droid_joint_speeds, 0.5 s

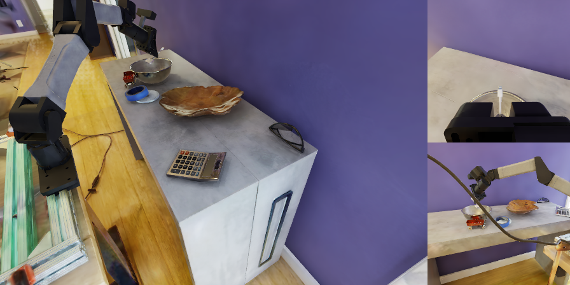R joints 51 155 141 -27 25 23, 458 482 113, 75 27 -60, 31 -95 -4, 2. Camera 118 -530 433, 41 65 -64, 83 -56 -4

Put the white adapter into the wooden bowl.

[0.00, 0.01, 0.01, -0.01, 0.00, 0.00, 1.00]
